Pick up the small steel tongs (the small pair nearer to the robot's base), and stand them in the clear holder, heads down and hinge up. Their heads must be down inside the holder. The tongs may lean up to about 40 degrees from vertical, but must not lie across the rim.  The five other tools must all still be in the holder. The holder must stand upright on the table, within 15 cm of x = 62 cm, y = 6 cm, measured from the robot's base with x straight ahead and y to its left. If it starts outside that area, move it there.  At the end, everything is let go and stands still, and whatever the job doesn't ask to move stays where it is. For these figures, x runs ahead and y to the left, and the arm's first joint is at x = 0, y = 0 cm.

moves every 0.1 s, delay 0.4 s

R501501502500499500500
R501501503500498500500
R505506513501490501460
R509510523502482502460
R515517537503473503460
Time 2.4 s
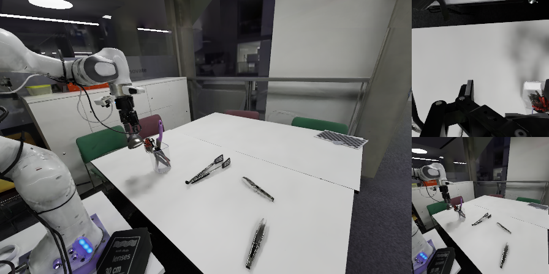C524 R412577425504599489428510568087e348497329

R520521547504466505460
R525522555504461505460
R529521559503459505468
R532519563503458505477
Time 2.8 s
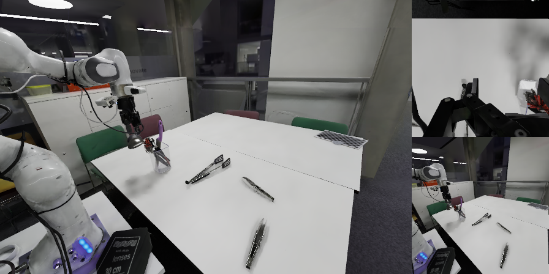C524 R413578428505600491421509561071e350496331

R534518565503458505486
R533520567503458505495
R531523568503458505500
R524530570504457505500
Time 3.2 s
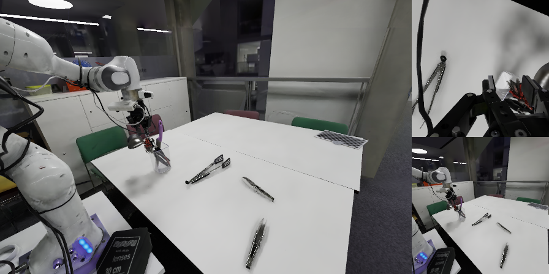C524 R418585442503600499404503528035e360492340

R518535570504457506500
R511543570505458506500
R507548569505458506500
R504546562504463505500
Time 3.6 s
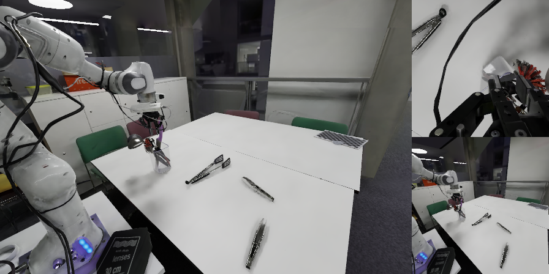C524 R426591459499600503401499486025e372491356

R501543556504467504500
R501529542503477503500
R500517531503485503500
R501505521502492502500
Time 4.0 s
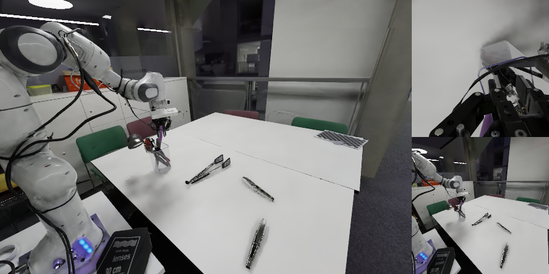C524 R428604476492600505416496446025e382493373

R501498514502496501500
R501496511502498501500
R500496509
R500497508
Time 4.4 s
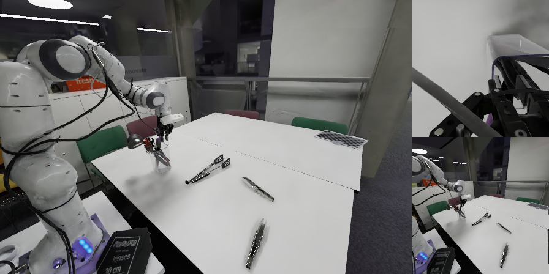C524 R428614485488599505430495428025e388498385

R499498507
R500498506
R500500504
R500501502
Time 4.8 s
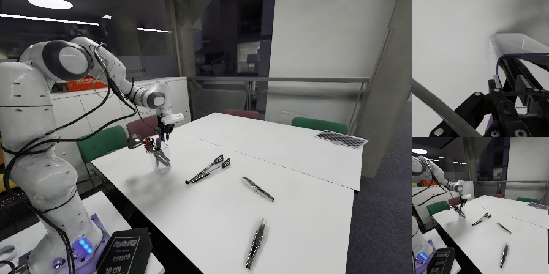C524 R428614487488599505432496427025e388499386

R500501501
hold
hold
R499499498
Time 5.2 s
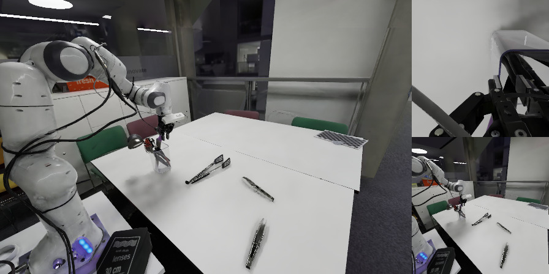C524 R428613488488599506432496427025e388499386

R499499498
R499499498
R499499498
R499499498
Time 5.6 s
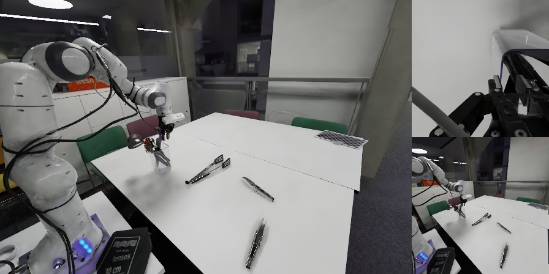C524 R428614489487599506432496427025e389500387

R500499499
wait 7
R500501499
R500503500
R499513502
R499523504
R498532505
R498538507
R498539508
R498537507
R499528506
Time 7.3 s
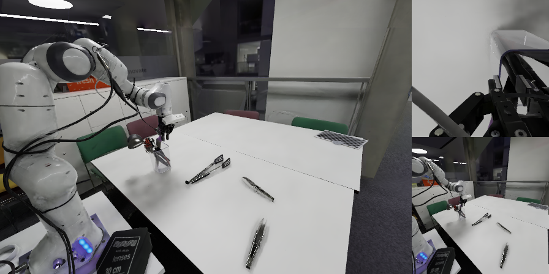C524 R428615489486599505432495426025e389500388

R499520505
R500512504
R500507503
R501506503502500499475
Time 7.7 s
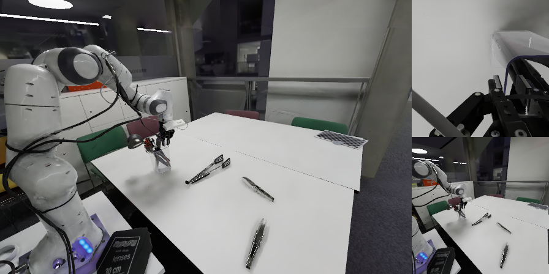C524 R427624490486599504433494426025e391503392

R501505503502500499475
R500506502502499499477
R500505501501499499486
R500503500501499499495
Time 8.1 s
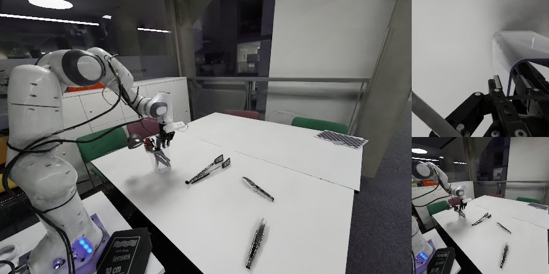C524 R427627490486599504432494427024e392504394

R500503500
R500503500
R500503500
R500503500
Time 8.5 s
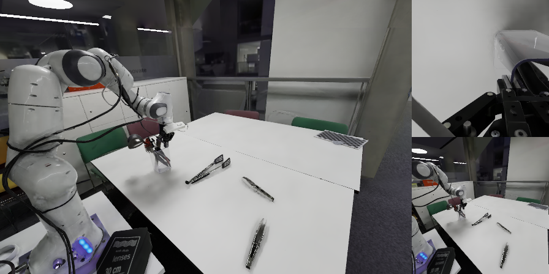C524 R427628491486599506433495426003e392504394

R500503500
R500503500
R500503500
R500503500
R500503500
R500503500
R500503500
R500503500
R500503500
R500503500
R500503500
R500501500
R500500501
R502488503
R504477506500500500497
R513462507
R521448508500500501497
R537445500
R549447492
R560459483
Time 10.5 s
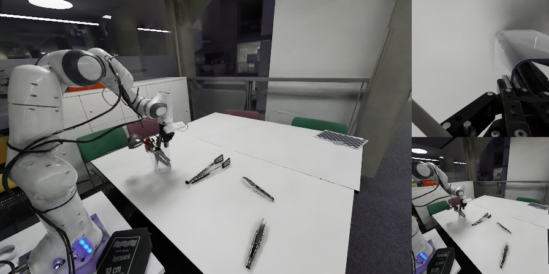C524 R427627491487599506433496426003e392504393

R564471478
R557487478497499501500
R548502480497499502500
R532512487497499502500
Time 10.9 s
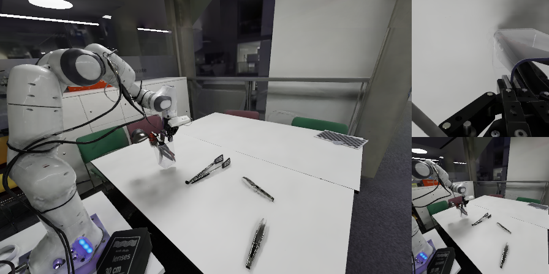C524 R437618492486599508432496426002e394503392

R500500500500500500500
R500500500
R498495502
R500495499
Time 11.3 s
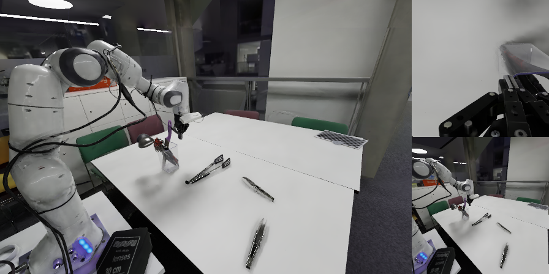C524 R454613486487599508432497427000e398504390

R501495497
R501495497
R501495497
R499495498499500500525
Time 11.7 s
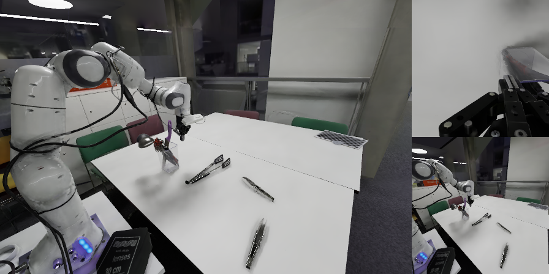C524 R455615486486599508432497426000e399505391

R497496498499500500525
R487497502499499500523
R477499505498499500514
R466501508498498500505
R460502509497498500500
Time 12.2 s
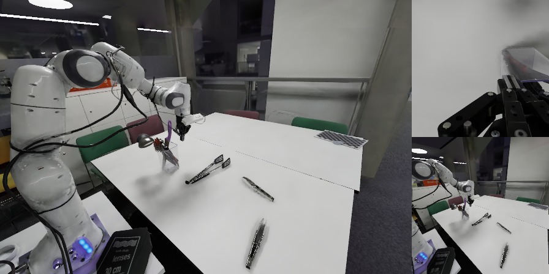C524 R455615486487599508432497426002e399505391

R464508508
R472513507
R483521504
R492526502
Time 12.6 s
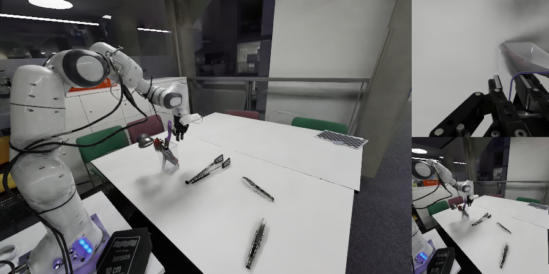C524 R449615488486599507434496425025e398504391

R497530502
R499531503
R500525503
R500517504
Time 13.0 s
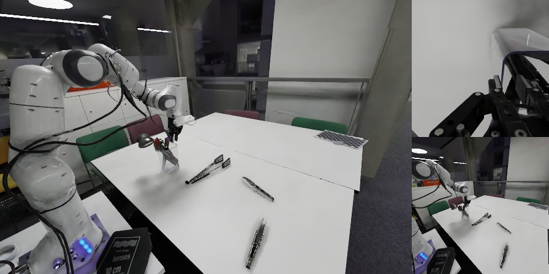C524 R441618491485599507435495424025e395504392

R500509503
R500504503
R500502503499500498475
R500502503499500498475
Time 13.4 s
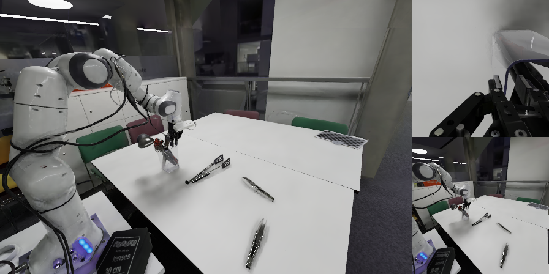C524 R440627491485599506435495424025e397506395

R500502502499500498478
R500502501498500498487
R500502500
R500502500
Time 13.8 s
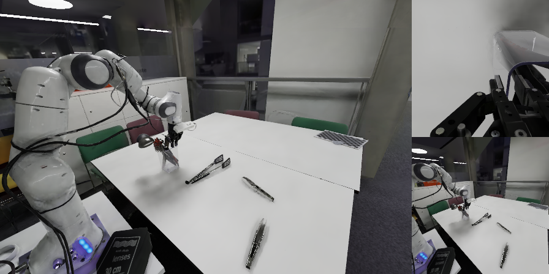C524 R440628491485599506435495424018e397507396

R500502500
R500502500
R499502500
R499502500
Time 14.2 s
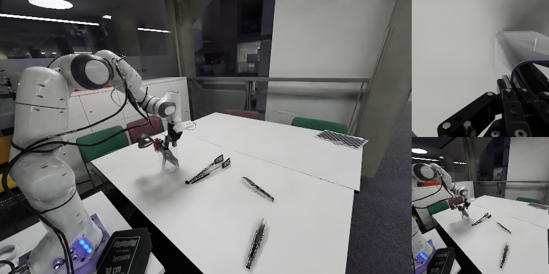C524 R440628492487599506435496424003e397507396

R499502499
R499502499
R499501499
R499501499
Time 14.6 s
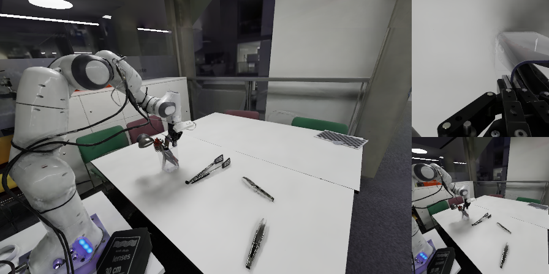C524 R440628492488599506435496424003e397507396

R499501499
R499501499
R499501499
R499501499
R499501499
R499500499
R499499500
R501490503
R503481505500500502497
R509469506
R516457507
R528455500
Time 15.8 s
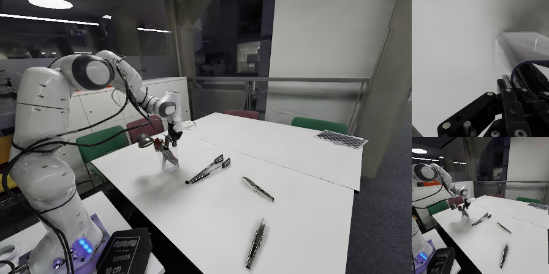C524 R440628492487599505435496424003e397507396

R539456492
R543467483
R542476477
R532485481
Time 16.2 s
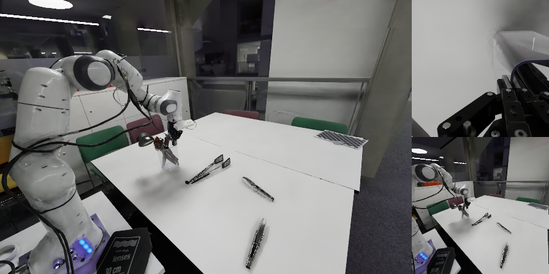C524 R440626492486599503436493424004e398508397

R522490486
R511495492
R504498495503498500497
R501502494503499499497
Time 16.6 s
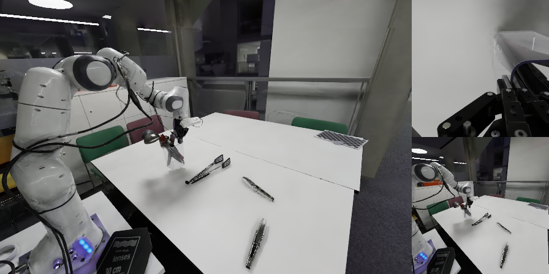C524 R450621489486599503434493425004e400508395

R500504492504499498497
R499503492505499497497
R499501492505499497497
R498500492505499498497
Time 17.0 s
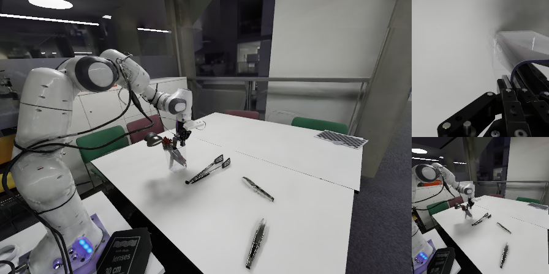C524 R454625485484599501434491425004e402509395

R498501492504499498497
R499501493504499498497
R499501494504499499497
R499501494503499499521
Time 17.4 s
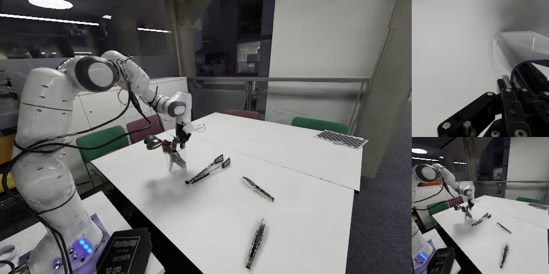C524 R454628483485599502434491425003e402509395

R499501494503499499521
R500501494503499499519
R501497497503499499511
R502492499503500499500
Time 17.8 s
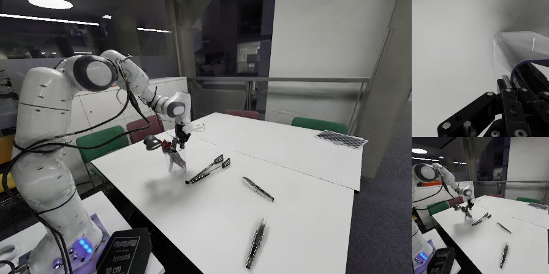C524 R454628483486599503434493425003e402508394

R501490500
R500492500
R499495500
hold
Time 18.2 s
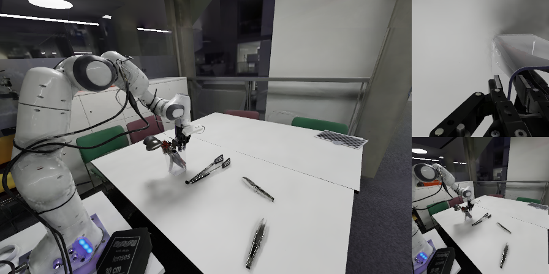C524 R453630482487599503435494424024e402508394

R500502500
R500503501
R500503501
R501502502
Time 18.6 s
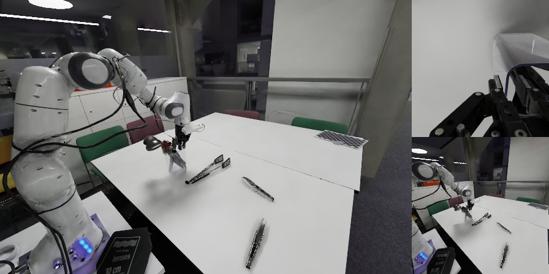C524 R454627481487599505435496424024e401506392

R501502502
R501502502
R501502502
R501502502
R501502502
R501501502
R501500502
R502499502
R502499502
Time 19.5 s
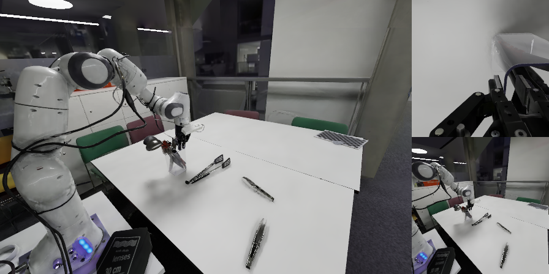C524 R453628481487599505435495424024e401506392

R501499502
hold
hold
hold
hold
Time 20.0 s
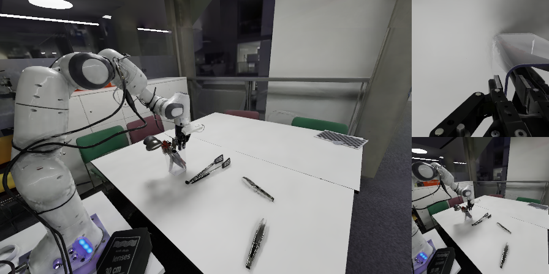C524 R453628481487599505435496424024e401506393

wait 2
R500498499
R501496499
R503486498
R505475497
R509462488500502501500
R513451479500503501500
R520456459500508501500
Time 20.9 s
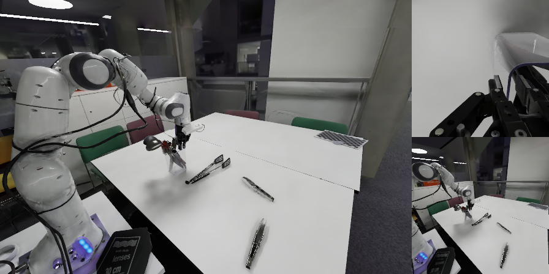C524 R454628482488599506435496424024e401506393

R524465444500512500500
R528483428501516500523
R527498418501518501523
R526507414501519500521
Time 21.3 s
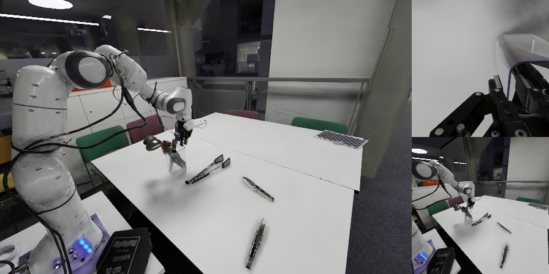C524 R457621482487599507434496425024e401505391

R527511415502520499512
R526511417503520499500
R526510418503519499500
R526509419503519498500
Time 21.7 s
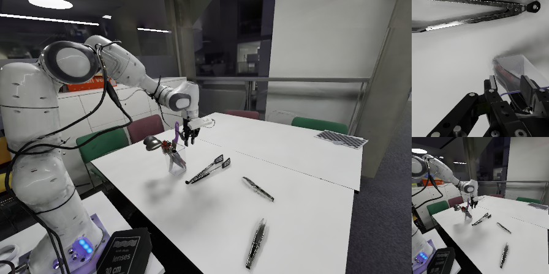C524 R470614463488599509422496437040e399500381

R527509420503519498500
R527509421504519498500
R527509421504519498500
R528510422503519498500
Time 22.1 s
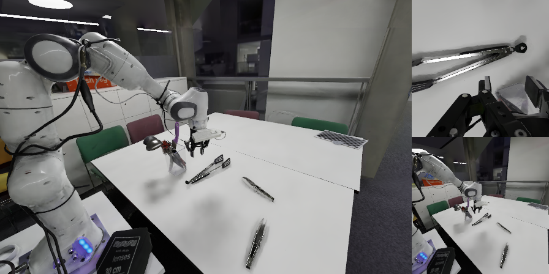C524 R481618442490599512412497453048e400498375

R528510422503519498500
R529511424503519498500
R531514425503519498500
R533516425502519499500
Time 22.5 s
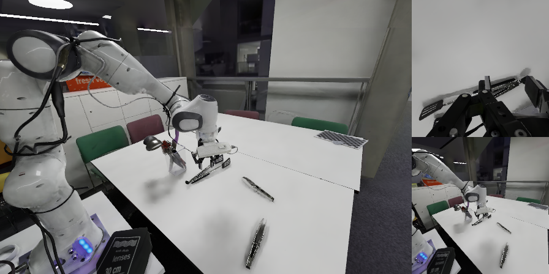C524 R492622419494598516404498472048e401497370

R535516425502519499500
R538516426502519499500
R541515426501519499500
R542516425501519499500
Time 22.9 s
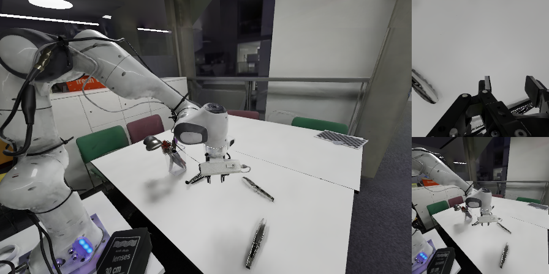C524 R504624392499598520400500495048e405498365

R543516425501519499500
R542519426502519499500
R541521427502518500500
R537531434502516500500
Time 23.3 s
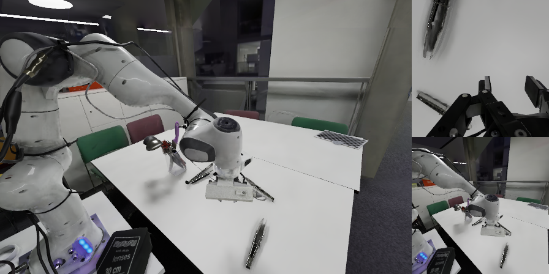C524 R515628369504597522401500517048e413501362

R534539442501514501500
R526544458501510501500
R520545472501506501500
R514533486
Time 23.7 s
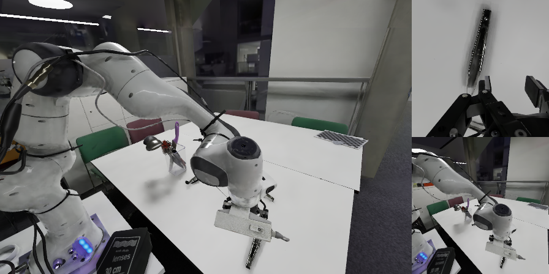C524 R527633347510597523407501537048e423508358

R510521494
R508508497
R507500497
R505497497
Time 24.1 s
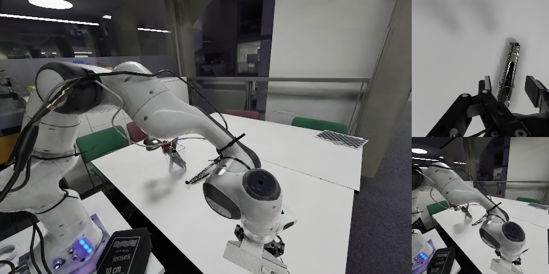C524 R533644334511597522412499547048e432517354

R503497496
R502498496
R501498496
R501498496
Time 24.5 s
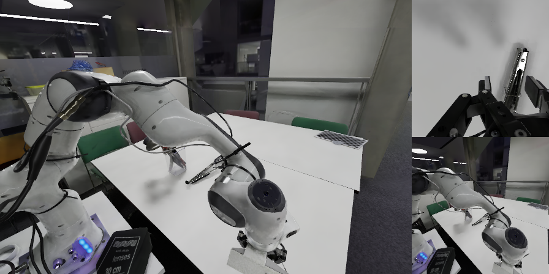C524 R535650334510597523412498547048e436521354

R501499498
hold
hold
hold
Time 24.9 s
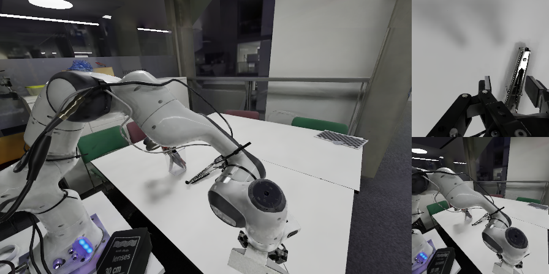C524 R535650333511597523412499547048e436521354

hold
hold
hold
R496500501500501500500
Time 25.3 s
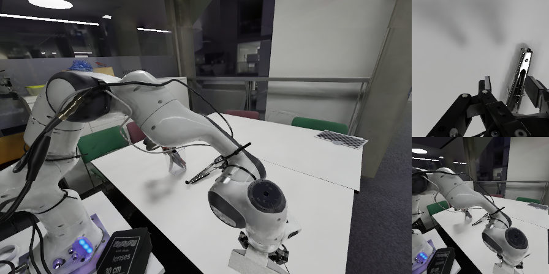C524 R535650333512597523412500547048e436521354

R493501502500502500500
R482508505500505500500
R471514509500507500500
R470518509500506500500
R472519509499505501500
R480517506499503500500
R487517504
R492517503
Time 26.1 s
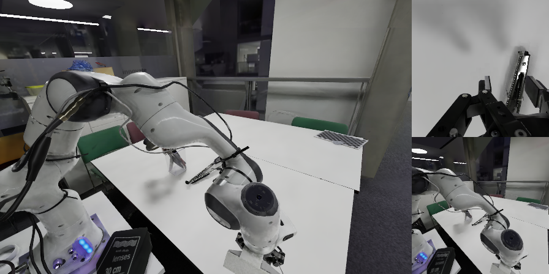C524 R533653334514596522414500551048e436521354

R494519501
R496517499
R497513498
R498508498
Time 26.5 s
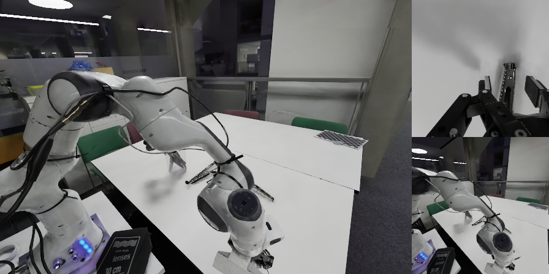C524 R528659335515597522416501554048e436521354

R500504498
R500503499500500500460
R500502499500500500460
R500502499500500500460
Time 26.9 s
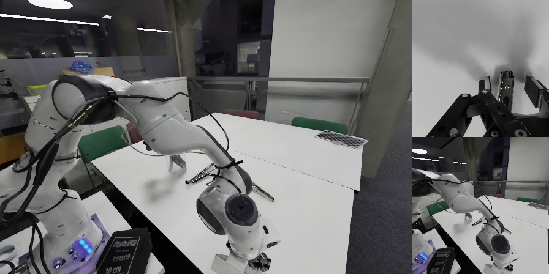C524 R527663336514597521416501554048e437522354

R500502500500500500464
R500502500500500501473
R500502500500500501482
R500502500500500501482
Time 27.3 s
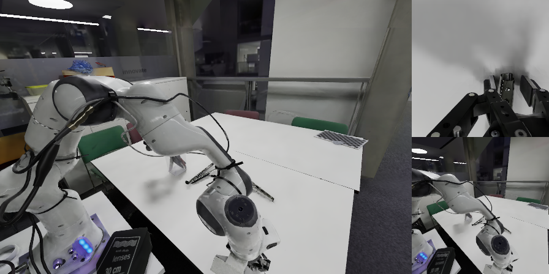C524 R527663335515597521416501554031e437522354

R500502500500500501482
R500502500
R500502500
R500502500
R499502500
R499502500
R498502500
R498502500
R498502500
